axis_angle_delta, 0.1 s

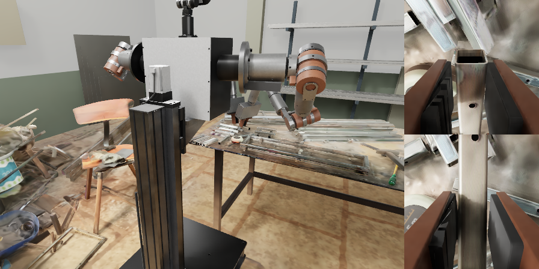R 469 -48 97, 15 32 -94, 91 -41 0, 16. L 494 9 98, -9 -19 -98, 91 -41 0, 16. Camera -874 -528 557, 81 46 -35, 49 -87 0

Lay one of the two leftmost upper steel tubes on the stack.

right gripper: 0.0
left gripper: 3.0
